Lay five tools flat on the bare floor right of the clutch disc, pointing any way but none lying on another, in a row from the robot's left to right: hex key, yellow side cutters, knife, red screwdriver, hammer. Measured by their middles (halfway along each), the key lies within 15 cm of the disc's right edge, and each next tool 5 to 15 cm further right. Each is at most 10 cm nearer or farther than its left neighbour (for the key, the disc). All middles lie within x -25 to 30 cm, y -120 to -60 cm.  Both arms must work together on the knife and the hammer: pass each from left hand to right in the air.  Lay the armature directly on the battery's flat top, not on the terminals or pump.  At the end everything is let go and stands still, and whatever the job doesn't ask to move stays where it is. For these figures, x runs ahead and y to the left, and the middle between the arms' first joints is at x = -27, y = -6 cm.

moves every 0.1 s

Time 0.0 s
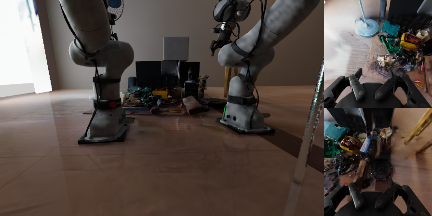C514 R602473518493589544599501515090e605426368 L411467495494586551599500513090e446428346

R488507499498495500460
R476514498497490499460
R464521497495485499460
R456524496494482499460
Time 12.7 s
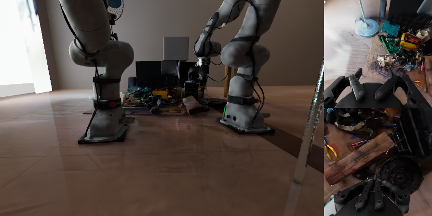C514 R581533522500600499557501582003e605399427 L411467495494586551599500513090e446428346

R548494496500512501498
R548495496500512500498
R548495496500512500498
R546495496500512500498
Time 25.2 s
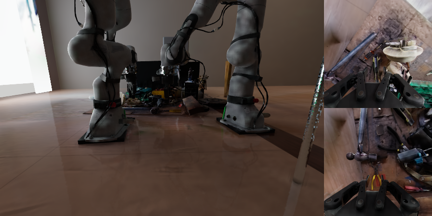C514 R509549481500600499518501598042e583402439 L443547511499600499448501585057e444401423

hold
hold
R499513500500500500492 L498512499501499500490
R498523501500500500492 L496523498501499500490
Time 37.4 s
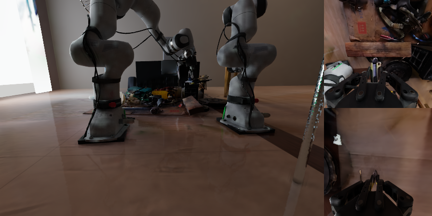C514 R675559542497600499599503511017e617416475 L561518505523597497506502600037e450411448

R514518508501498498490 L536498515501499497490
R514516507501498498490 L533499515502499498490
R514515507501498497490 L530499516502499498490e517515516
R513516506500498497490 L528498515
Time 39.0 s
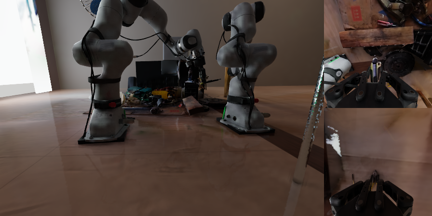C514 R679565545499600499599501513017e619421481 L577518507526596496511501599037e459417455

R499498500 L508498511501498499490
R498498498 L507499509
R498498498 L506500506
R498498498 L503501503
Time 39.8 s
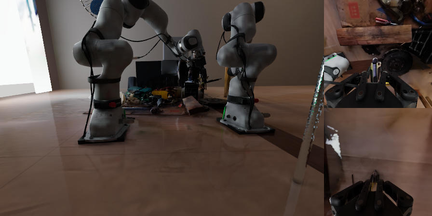C514 R679565545499600499599501513017e619421481 L579518509527596496509501600037e460419456

R498498498
R498498498
R498498498
R498498498
R498498498
R498498498
R498498498
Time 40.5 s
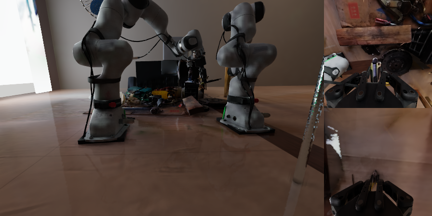C514 R679565545499600499599502513017e619421481 L579518509527596497509501600037e460419456

R498498498
R499498499
hold
hold
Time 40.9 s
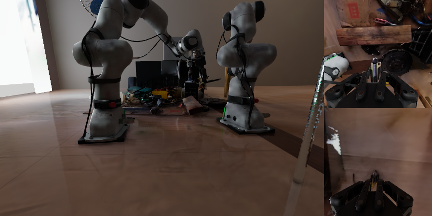C514 R679565544498600499599502512017e619420480 L579518509527596497509501600037e460419456

hold
hold
hold
R500500500500500499540
R500499500500500499540
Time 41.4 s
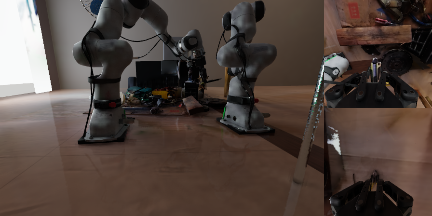C514 R679565544498600499599502513022e618420480 L579518509527596497509501600037e460419456

R500483500500500500540
R501467500500500500535
R499451499499506500523
R499441497498512499510
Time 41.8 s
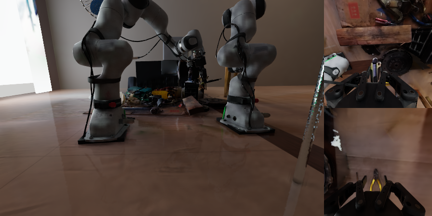C514 R679559545498600500599502512062e617417477 L579518509527596497509501600037e460419456

R496439494496519499500
R492442492495524499500
R488447488494526499500
R486451486493526498500
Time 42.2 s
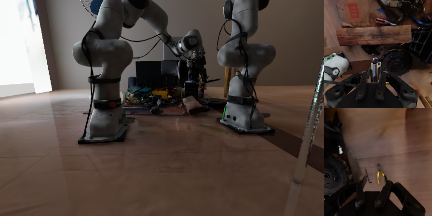C514 R675538543495600498599504487062e613409465 L579517509527596497509501600037e460419456

R483455484493526498500
R480458482494527498500
R478462480494526498500
R476466478495525498500
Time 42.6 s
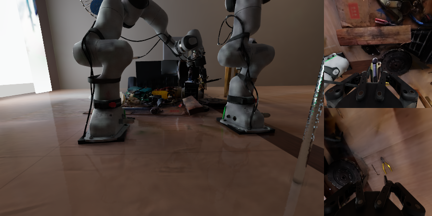C514 R667526539492599494592505461062e612404455 L579517509527596497509501600037e460419456

R474470476495524498500
R473472476495524498500
R472475475495524498500
R471476476496524498500
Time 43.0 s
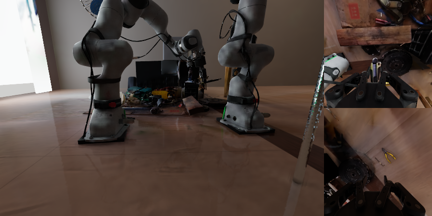C514 R658519534488599491582505443062e611402445 L579518509527596497509501600037e460419456

R471478476496524497500
R470478476496523497500
R470478476496523497500
R471477476497524498500
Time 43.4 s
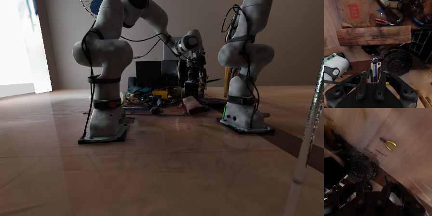C514 R644513526482598491564504423062e611400432 L579517509527596497509501600037e460419456

R472477476497524497500
R473477476497524497500
R474477476498525497500
R475477476498525497500
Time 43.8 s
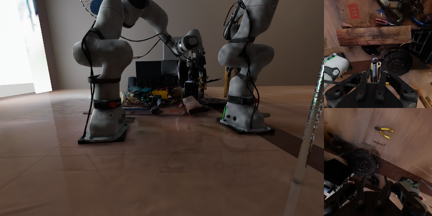C514 R632507520478597492545503411062e611400419 L579517509527596497509501600037e460419456

R475477476498526498500
R474477476499526499500
R472479477499527500500
R470480478500527500500
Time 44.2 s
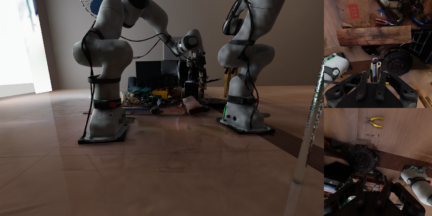C514 R622502513474596495524501403062e609403406 L579517509527596497509501600037e460419456

R468486481500527500500
R466491483500527500500
R466502486500524499500
R468510490501521499500
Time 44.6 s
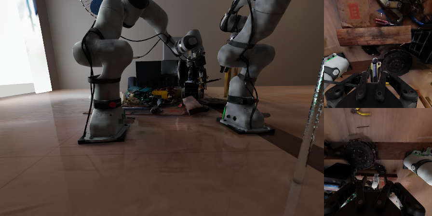C514 R608500507470595499503499400062e606407395 L579517509527596497509501600037e460419456

R482510497502515497500
R488514502502511497500
R491514505502508497500
R491514508501507497500
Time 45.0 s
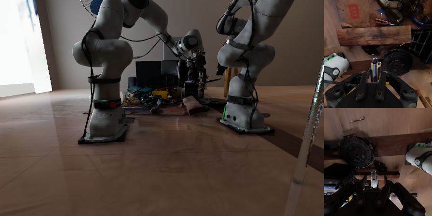C514 R601505505469595501496500400062e605409390 L579517509527596497509501600037e460419456

R495510508501506496500
R496508509501506496500
R496507510501505497500
R496507511501505497500
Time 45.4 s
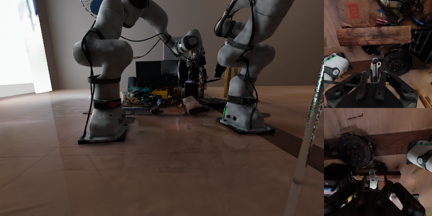C514 R598509504470595501496500400062e604409390 L579517509527596497509501600037e460419456

R497506511501505497500
R497506511501505497500
R499504511501505497500
R500504511501505497500
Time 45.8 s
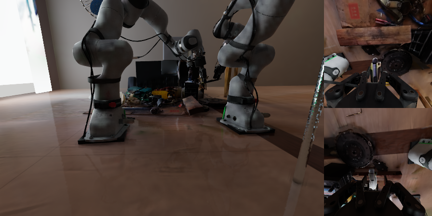C514 R596511504470595502495500400062e605408391 L579517509527596497509501600037e460419456

R499504511501505497500
R499504512500504497500
R501502511500504497500
R502501512500504497500
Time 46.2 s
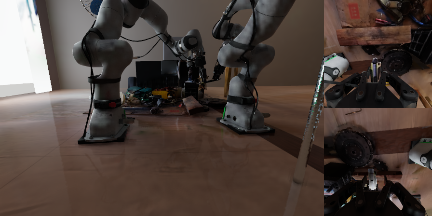C514 R595512504470595502495501400062e605408391 L579517509527596497509501600037e460419456

R504500512500505497500
R504500512500505497500
R504500512500505497500
R504500512500505497500
R504501510500504497500
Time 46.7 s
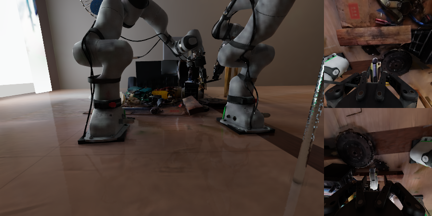C514 R595512506471596504493502400062e605408391 L579517509527596497509501600037e460419456

R504501508499502498500
R504500505
R504499504
R504498503
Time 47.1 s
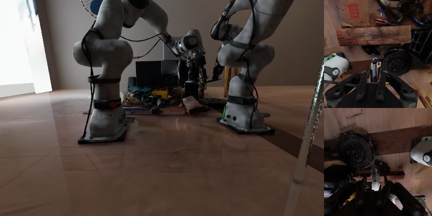C514 R595513507472596503491501400062e604407393 L579517509527596497509501600037e460419456

R503498501
R502498499
R501499498
R500499497
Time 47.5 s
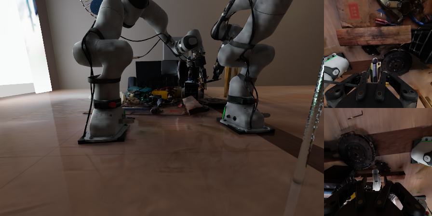C514 R596512508472596503491501400062e604407394 L579517509527596497509501600037e460419456

R500499497
R500499497
R500499497
R500499497
R500499498
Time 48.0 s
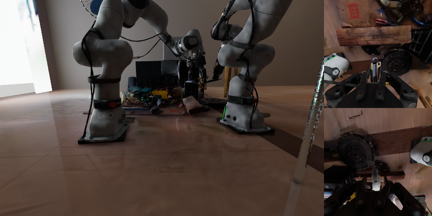C514 R596512508472596503491500400062e604407394 L579517509527596497509501600037e460419456

hold
hold
hold
hold
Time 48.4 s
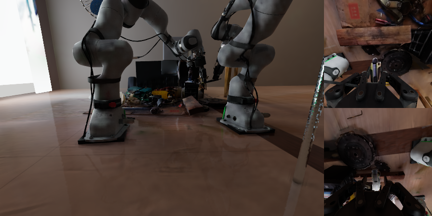C514 R596512507472596503491500400062e604407394 L579517509527596497509501600037e460419456

hold
R500498499501500500460
R500498499501500500460
R500498499501500500460
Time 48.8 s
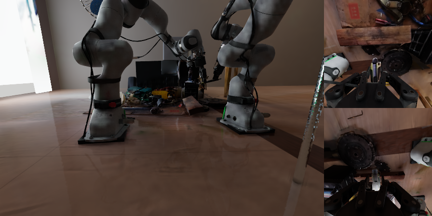C514 R596512507472596503492500400038e604407394 L579517509527596497509501600037e460419456

R500499499501500500460
R500500500501500500470
R500500500500500500470
R499500500500500500470
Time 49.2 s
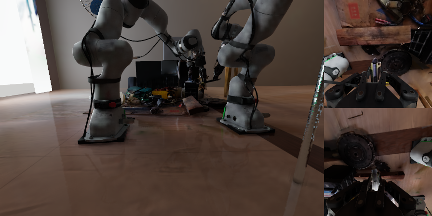C514 R596512507472596503492501400030e604407393 L579517509527596497509500600037e460419456

hold
L500500499500500500520
L500500499500500500520
L500500499500500500520
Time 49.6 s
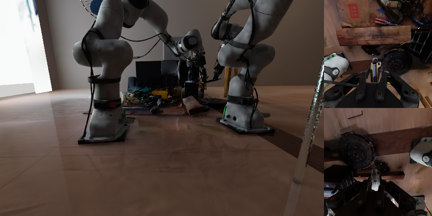C514 R596512507472596503492501400030e604407393 L579517509527596497509500600050e460419456

L500500499500500500513
L494486499
L489472500
L487469500
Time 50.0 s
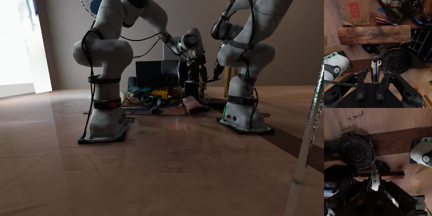C514 R596512507472596503492501400030e604407393 L579514509528596497508501600057e459417455

R511503502500501500490 L474467497
R523505504 L464469494501502503500
R534507507500502500490 L456472491501503503500
R546509510500507501490 L449479489501504504500
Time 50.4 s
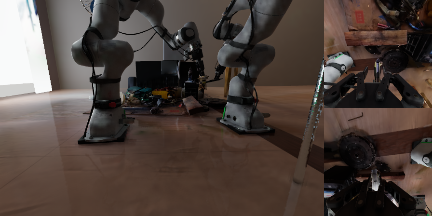C514 R600512508470595505490502401030e604407393 L572505508529596496508502600057e454412448

R553511512500511501490 L446485488502504504500
R557513515499514500490 L444491487502504504500e493472438
R559515516498515500490 L444496486502504504500
R560515517498515500490 L443498486503504504500
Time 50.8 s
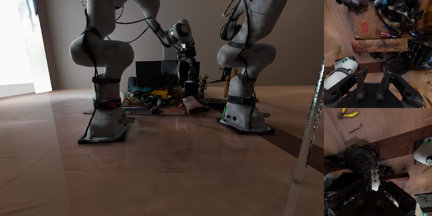C514 R612513510468594511475503403030e603406396 L559503504528596494511503599057e451405435

R561515518497515500490 L444498487504504504500
R561515518498515501490 L444498488504504504500
R561515518498516501490 L444497488504504504500
R559516518498516501490 L446496487504504504500
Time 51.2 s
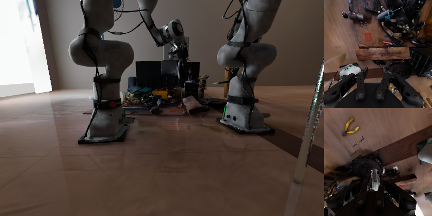C514 R627515513468593517459503409030e604403402 L544505500525597493513503599057e452401418

R558515518499516502490 L448496487504504504500
R558515518499517502490 L449495486504504503500
R558516518499517503490 L452495484504505502500
R559516518499517502490 L453495483503505501500
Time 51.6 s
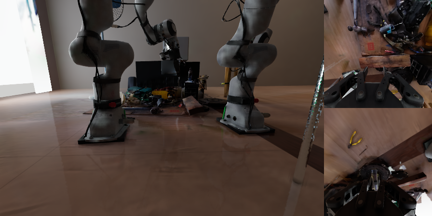C514 R639517515469592523446502416030e606402409 L530507498522597494514502599057e454401406

R560517518499517502490 L454495482503505501500
R561517517499516501490 L455494481502505501500
R561518516499516501490 L456494481502506501500
R562518516499517501490 L457494480502506501500
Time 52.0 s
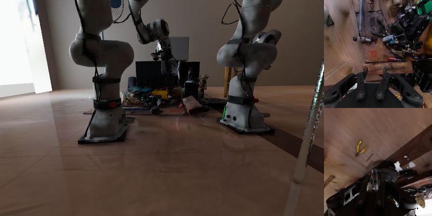C514 R655519520470590531431502428030e610400419 L514509493519598495517502599057e454402393

R562519515499517501490 L458494480502506500500
R562519515500517501490 L459495480502506500500
R563520514500516500490 L459495480502506500500
R563521514499516500490 L460495480502506499500
